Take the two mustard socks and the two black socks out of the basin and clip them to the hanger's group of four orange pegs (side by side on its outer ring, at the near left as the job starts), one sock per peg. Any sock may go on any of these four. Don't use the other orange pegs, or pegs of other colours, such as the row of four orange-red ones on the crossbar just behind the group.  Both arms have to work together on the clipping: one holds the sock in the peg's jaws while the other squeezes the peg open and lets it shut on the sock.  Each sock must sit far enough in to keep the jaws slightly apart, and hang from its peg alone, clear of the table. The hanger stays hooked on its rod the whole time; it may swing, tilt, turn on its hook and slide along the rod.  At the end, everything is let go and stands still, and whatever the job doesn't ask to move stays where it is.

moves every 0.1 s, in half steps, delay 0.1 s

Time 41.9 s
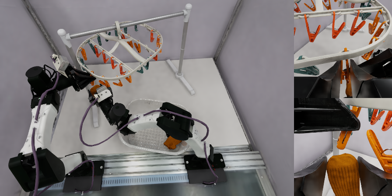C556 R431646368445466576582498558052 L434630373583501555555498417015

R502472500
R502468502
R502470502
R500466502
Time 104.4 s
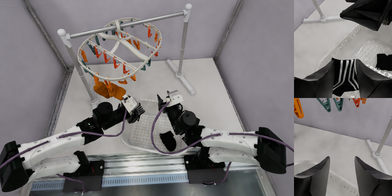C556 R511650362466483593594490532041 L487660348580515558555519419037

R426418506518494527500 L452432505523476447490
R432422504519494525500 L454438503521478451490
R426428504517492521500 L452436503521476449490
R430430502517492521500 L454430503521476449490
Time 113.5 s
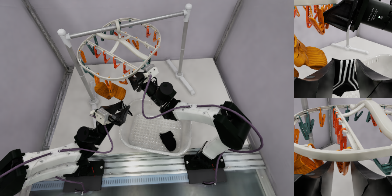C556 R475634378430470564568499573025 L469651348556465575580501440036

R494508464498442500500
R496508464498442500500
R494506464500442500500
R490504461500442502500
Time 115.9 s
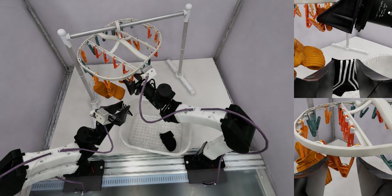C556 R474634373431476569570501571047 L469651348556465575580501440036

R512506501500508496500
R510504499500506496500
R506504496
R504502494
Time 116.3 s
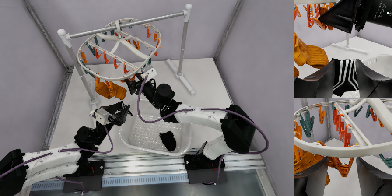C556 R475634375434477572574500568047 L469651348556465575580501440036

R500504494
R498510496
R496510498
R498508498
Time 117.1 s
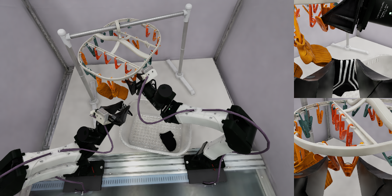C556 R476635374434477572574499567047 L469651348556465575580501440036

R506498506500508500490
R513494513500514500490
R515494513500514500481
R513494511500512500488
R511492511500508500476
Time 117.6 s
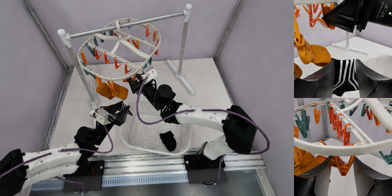C556 R477635375437478574577499564028 L469651348556465575580501440036

R510492509502504500482
R508492506502502500475
R506492506502502500479
R506492500498492496479 L517502521500494500490
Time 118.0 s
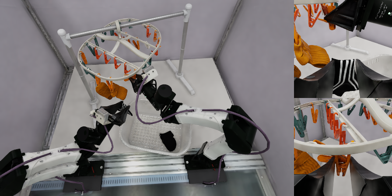C556 R478635375438478576578499563022 L469651348556465575580501440036

R508492498496482494479 L534502544500486500490
R508492496493472490490 L546500563502478498490
R504494492491466487490 L552488571504474496490
R497496488489462487490 L542462567511472489490
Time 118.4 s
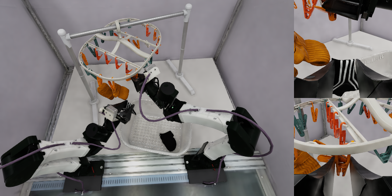C556 R480635376434481573575498566022 L475658354555473579583504444036

R491496483489460487490 L531436560515472483490
R483494481491464489490 L519444545513478485490
R481492477491464489490 L516460539509482488490
R483488477492464492490 L514472533506486492490
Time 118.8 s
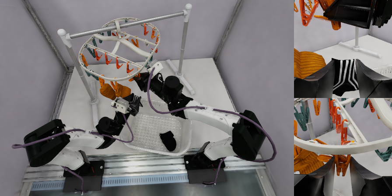C556 R482636376426489566567498574022 L481655363545468583588504453036

R487488477492466492490 L516476533504488494490
R491486481494472494490 L514480529502492496490
R493486482494472494490 L509478525502494496490
R493486482494472494490 L507478522502496496490
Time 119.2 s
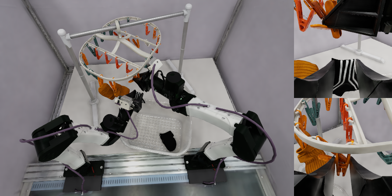C556 R481636375419494558558498581021 L483654366541466584590502457036

R495486482492472494490 L509482523
R495486482494474494490 L507488522
R495486482492470494490 L505486520
R497486480492466492490 L505482516
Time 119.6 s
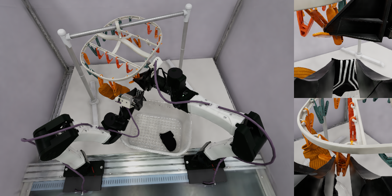C556 R481636374414498551551499586021 L484651368540464584590501457036

R497488482492470492490 L505482512
R493490484494476494490 L505486512
R491494485496482498490 L501486510
R491496489498486498490 L502484508
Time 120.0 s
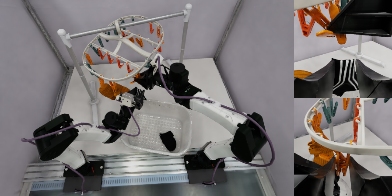C556 R482635373410502544544500590020 L485651369540465585591502458036

R492498492498488498490 L500484508
R492498496498490498490 L500482508
R494496498498492498490 L500482506
R494498498 L500488504
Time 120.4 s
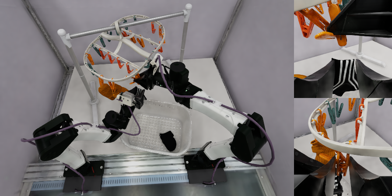C556 R482635372409503540540501591019 L485651370540466585591502458036

R496498500 L502494500
R500496500
hold
hold
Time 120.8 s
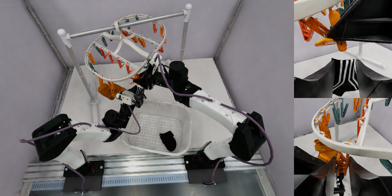C556 R481635372408503538538501592019 L485649370539465585591502459036

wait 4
L500492500
L500486498
L500478498
L498470498
L500478498
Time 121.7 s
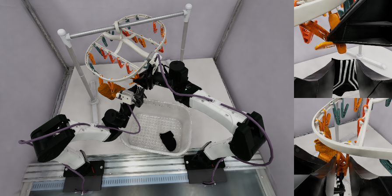C556 R481635372408503538538501592018 L485647370540465585591502458036

L500490500
hold
L502506500
hold
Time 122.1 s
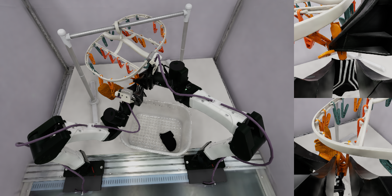C556 R481635372408503538538501592018 L485645370540464585591502458036

hold
hold
hold
hold
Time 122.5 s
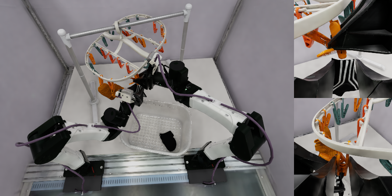C556 R481635372408503538538501592018 L485646370540465585591502458036

hold
hold
hold
hold
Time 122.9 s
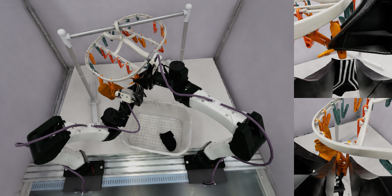C556 R481635372408503538538501592018 L485645370540465585591502458036

hold
L500496500
L500494500
L502488500
L502484500
L502486500
L500486500
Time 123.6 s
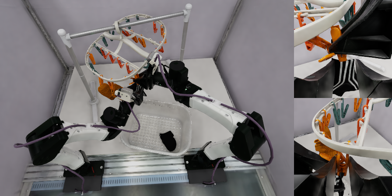C556 R481635372408503538538501592018 L485643370540465585591502458036

L500486500
L500488502
L500482500
L500478500
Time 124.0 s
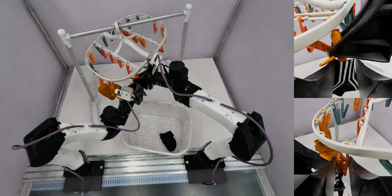C556 R481635372408503538538501592018 L485642370540466585591502458036

L500476500
L500500500500500500490
hold
hold
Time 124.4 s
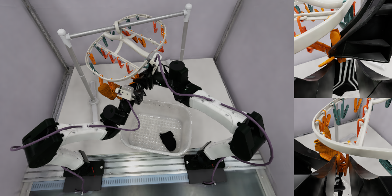C556 R481634372408503538538501592018 L485642370541468586591503458036

hold
L500496500506502492490
L502494498511502487490
L504490498515504479490
L504488496519506475490
R498504498 L500484494515506479490
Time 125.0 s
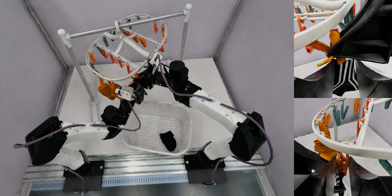C556 R481634372408503539539500592018 L486642371539462584591499458036

R498504496 L496480492513504485490
R498504496 L500500500500500500490
R498504496 L500500500500500500490
R498504496
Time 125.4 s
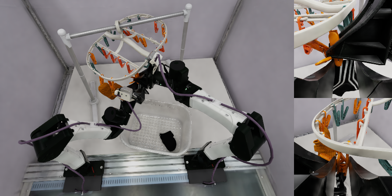C556 R481634372408502539539499592018 L487641370539459583590497457036

R498504498
R500504498498500500514
R500504498
R500504498
R500500500500500500492
R500498502502500500491
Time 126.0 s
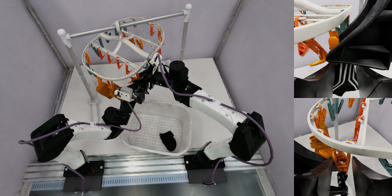C556 R481635372408503538538501592030 L487641370539459583590497456036

R500498502502500500493
hold
hold
hold
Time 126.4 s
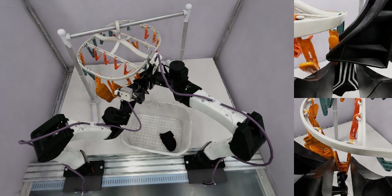C556 R481635372408504539539501592024 L487641370539459583590497456036

R500498502502500502507
R500498502502500502507
R500498500502500502506
hold
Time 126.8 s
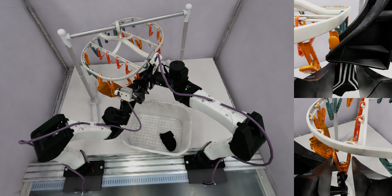C556 R481635372408504539539501592030 L487641370539459583590497456036

hold
hold
R500504500500500500505
R500506500500500498505
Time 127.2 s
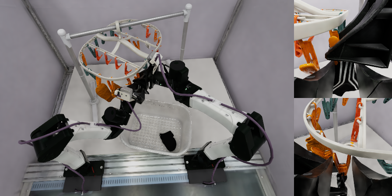C556 R481634372408502539539500592031 L487641370539459583590497456036

R500506500
R500506500
R500506500
R500506500
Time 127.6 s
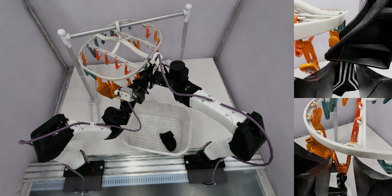C556 R481634372408502539539500592034 L487641370539459583590497456036

R502504500
R502504500
R502504500
R500504498
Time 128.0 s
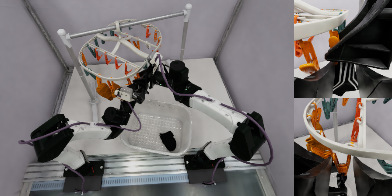C556 R481634372408502539539500592034 L487641370539459583590497456036

R500504498
hold
hold
hold
hold
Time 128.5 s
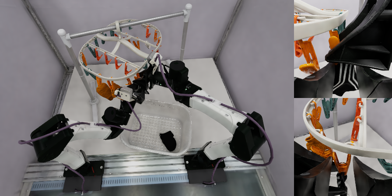C556 R481634372408503539539500592034 L487641370539459583590497456036

L500500500500500500514
L500500500500500500513
R502500500 L500500500500500500513
hold
R512502495498500500506 L496506492
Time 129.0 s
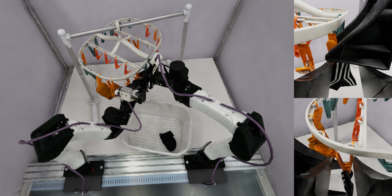C556 R481634372408503539539500592034 L487641370539459583590497457048

R523502489498500500506 L495514486
R539502480498500500506 L488526469494500506500
R554504475 L478540457485498511500
R566498472 L469554438475496519500
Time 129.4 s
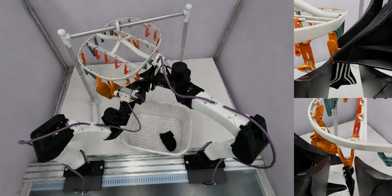C556 R484635370408504539539501592041 L486642369539460583590497456048

R570490470 L466566430468494526500
R556488473 L471574444468492528500
R558492467504506504500 L498592464466496536505
R564500464504516506500 L523608481462502542505
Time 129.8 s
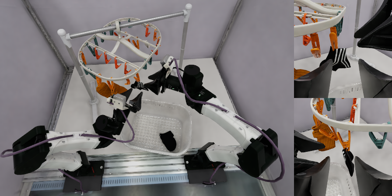C556 R495634367409503541541500591041 L481641358540466585590495456048

R564504466504520506500 L535610488463504544500
R574492468508528508500 L541600484464508540500
R577486476507536510500 L545578481464512532500
R571498484504536508500 L541564482468510526500
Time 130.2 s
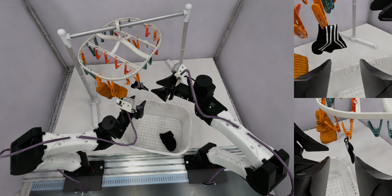C556 R504634358412498547547497588041 L486653356547487587588505453052

R579500488502538508500 L545570479466512528500
R585502493502542508500 L550580475464516532500
R572506498500536508500 L548576475468514530500
R578510502500540508500 L550582471464516532500
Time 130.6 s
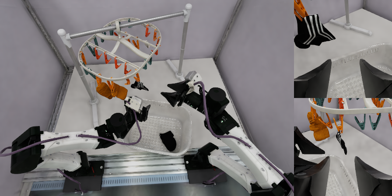C556 R516633353421491560561495579041 L492658353552502585585507448052

R586504507501542510500 L552586467462518534500
R571510514498536508500 L544572472468514528500
R577506514500538508500 L544576470466516530500
R579502513501538510500 L546582467464516532500
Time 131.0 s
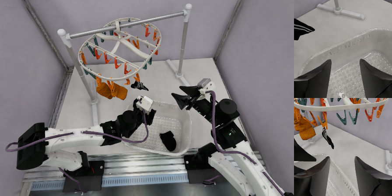C556 R527633352433486573574494567041 L499666351557520580580509440052

R567504512499532510500 L538568470468514526500
R574500508501534512500 L542572466466516528500
R578498508503534512500 L540576462464516532500
R564502508501528510500 L534564468470512526500
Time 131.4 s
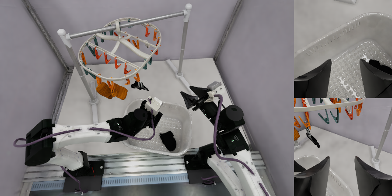C556 R538633353447482583585495553041 L506673348560537571574509433052

R568498504503528512500 L538570464468514528500
R564496500505526512500 L534576460466516532500
R552498499503520510500 L530562468470512526500
R528494498504510508500 L536568464468514530500
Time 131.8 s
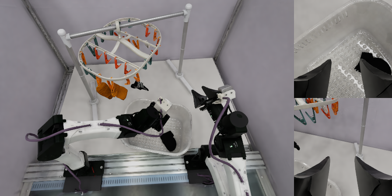C556 R552634354467479592594497534041 L513679345560552561568508427052

R496488498504494506500 L534576458464516532500
R490490499504492506500 L547582457460518536500
R492488500504494506500 L545592452458520540500
R496486500504496504500 L531598454464516536500
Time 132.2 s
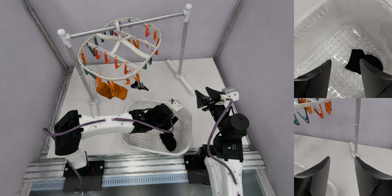C556 R554635354469478592595499532041 L521687342557567548562504421052

R498486500 L516594459472512528500
R500488500 L506584462479508523500
R502492502 L506566472485504517500
R502496502 L509550478489502511500
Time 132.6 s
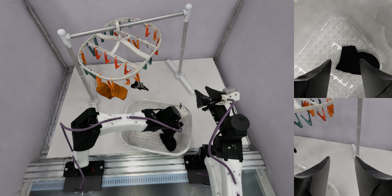C556 R553633354467476591594500533041 L526699338551579535556501417052

L507542482494502508500
L505538484494500508500
L505536486496500506500
L507536488496500506500
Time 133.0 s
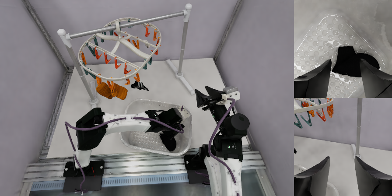C556 R553633354468476591594500533041 L527703337549581532555500417052

L509534488496500506500
L511532489
L509526490
L509520490
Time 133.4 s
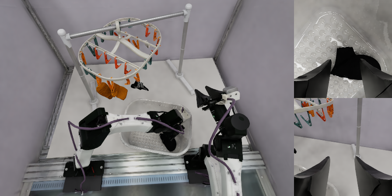C556 R553633354468476592594500533041 L527707337548582531555500416052

L506514492
L506512492
L506512492
L504512492
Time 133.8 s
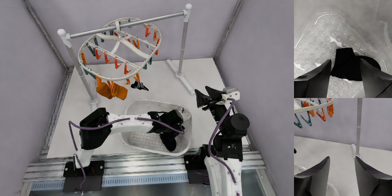C556 R553633354468476591594500533041 L527707337548582531555499416052

L502512492
L500508494
L498504498
hold
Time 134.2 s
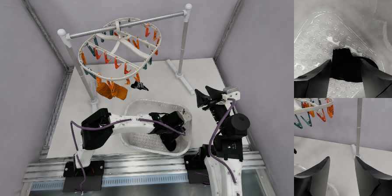C556 R553633354468476591594500533041 L528708336548583530555499416052

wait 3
L496508506500496500500
L495516512500492500500
L495524516500488502500
L493530518500486502500
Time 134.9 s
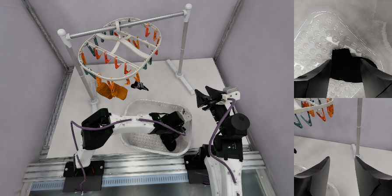C556 R553633354468476592594500533041 L528709336548583530556498417052

L493532518502488502500
L497526516502492500500
L497522514504494498500
L495524512
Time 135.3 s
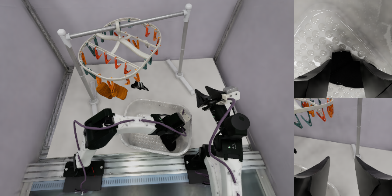C556 R553633354468476592594500533041 L529712336546583532559498419052

L491528510
L487534509
L484534507
L482532505500498506500
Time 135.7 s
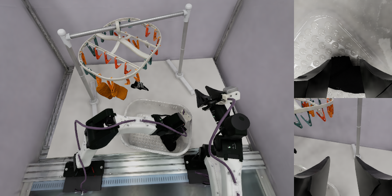C556 R553633354468476592594500533041 L531713337548581533559498419052

L480526505500498506500
L480524505500498506500
L480522503
L480522503
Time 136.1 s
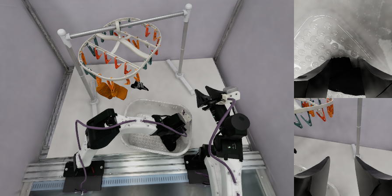C556 R553633354468476592594500533041 L531714337548582533559498419052

L482520501
L486514503
L484514501
L484514499498500506500
